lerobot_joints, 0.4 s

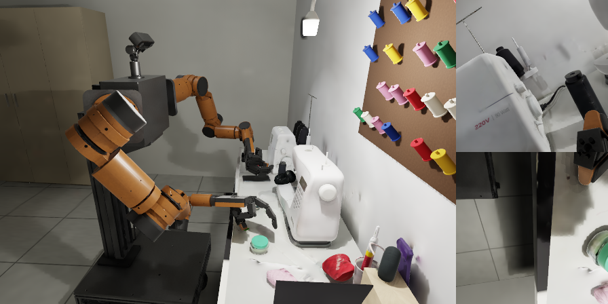R joints 129 -91 -16 54 -34 -110 -70, 451 -258 35, 22 -20 -96, -69 66 -30, 121, tips -98 -59 161, -157 -183 140, -133 -206 137, -37 -90 42, -19 -109 35. L joints -92 -71 -99 90 -86 -69 -18, 536 232 103, 93 17 -32, 23 -96 16, 53, tips -95 74 149, -105 127 153, -81 145 151, -37 91 42, -19 109 34. Camera 456 -1215 715, -10 93 -34, 99 10 0
{"right_j1.pos": 129.0, "right_j2.pos": -90.9, "right_j3.pos": -16.5, "right_j4.pos": 54.4, "right_j5.pos": -33.7, "right_j6.pos": -109.6, "right_j7.pos": -70.4, "right_grip.pos": 81, "right_thumb_x.pos": -98.0, "right_thumb_y.pos": -58.8, "right_thumb_z.pos": 160.7, "right_index_x.pos": -156.6, "right_index_y.pos": -183.4, "right_index_z.pos": 140.0, "right_middle_x.pos": -133.1, "right_middle_y.pos": -206.3, "right_middle_z.pos": 137.4, "right_ring_x.pos": -37.5, "right_ring_y.pos": -90.4, "right_ring_z.pos": 41.8, "right_little_x.pos": -18.9, "right_little_y.pos": -109.0, "right_little_z.pos": 34.5, "left_j1.pos": -91.7, "left_j2.pos": -70.7, "left_j3.pos": -99.5, "left_j4.pos": 90.5, "left_j5.pos": -86.3, "left_j6.pos": -68.6, "left_j7.pos": -18.0, "left_grip.pos": 35, "left_thumb_x.pos": -95.1, "left_thumb_y.pos": 73.6, "left_thumb_z.pos": 149.3, "left_index_x.pos": -104.7, "left_index_y.pos": 127.2, "left_index_z.pos": 152.5, "left_middle_x.pos": -80.6, "left_middle_y.pos": 145.4, "left_middle_z.pos": 151.1, "left_ring_x.pos": -37.0, "left_ring_y.pos": 90.7, "left_ring_z.pos": 42.4, "left_little_x.pos": -18.8, "left_little_y.pos": 109.2, "left_little_z.pos": 34.0}

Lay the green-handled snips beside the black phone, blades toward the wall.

{"right_j1.pos": 128.0, "right_j2.pos": -90.5, "right_j3.pos": -15.4, "right_j4.pos": 54.2, "right_j5.pos": -33.1, "right_j6.pos": -112.0, "right_j7.pos": -70.4, "right_grip.pos": 81, "right_thumb_x.pos": -98.1, "right_thumb_y.pos": -58.8, "right_thumb_z.pos": 160.6, "right_index_x.pos": -156.6, "right_index_y.pos": -183.4, "right_index_z.pos": 140.0, "right_middle_x.pos": -133.0, "right_middle_y.pos": -206.3, "right_middle_z.pos": 137.4, "right_ring_x.pos": -37.8, "right_ring_y.pos": -90.7, "right_ring_z.pos": 41.6, "right_little_x.pos": -18.9, "right_little_y.pos": -109.1, "right_little_z.pos": 34.8, "left_j1.pos": -91.7, "left_j2.pos": -70.7, "left_j3.pos": -99.5, "left_j4.pos": 90.5, "left_j5.pos": -86.3, "left_j6.pos": -68.6, "left_j7.pos": -18.0, "left_grip.pos": 34, "left_thumb_x.pos": -94.9, "left_thumb_y.pos": 72.9, "left_thumb_z.pos": 149.9, "left_index_x.pos": -104.9, "left_index_y.pos": 127.3, "left_index_z.pos": 152.6, "left_middle_x.pos": -80.7, "left_middle_y.pos": 145.5, "left_middle_z.pos": 151.0, "left_ring_x.pos": -36.9, "left_ring_y.pos": 90.7, "left_ring_z.pos": 42.7, "left_little_x.pos": -19.0, "left_little_y.pos": 109.4, "left_little_z.pos": 33.7}
